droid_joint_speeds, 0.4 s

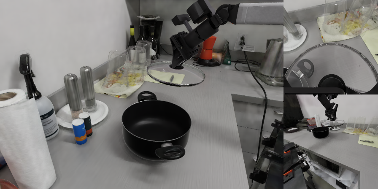R joints -19 125 122 -39 0 0, 538 -188 237, 70 -24 -67, -33 -95 -1, 57. Camera 451 533 475, 28 -83 -48, -95 -33 1

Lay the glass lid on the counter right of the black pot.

[-0.22, 0.21, 0.21, -0.01, 0.01, 0.00, 0.78]
